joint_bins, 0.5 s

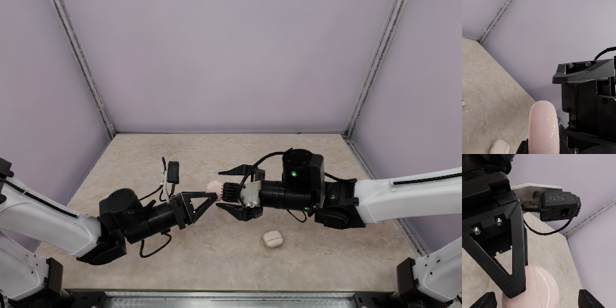R joints 65 81 44 25 -8 -47, 175 12 243, 30 93 -21, 72 -8 69, 64. L joints -64 86 20 71 1 -43, 172 43 219, 42 -90 9, -69 -25 68, 20. Camera -179 -11 642, 77 1 -64, 1 -100 -1

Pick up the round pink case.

112 98 123 99 104 145 186 145 154 132 159 170 171 38
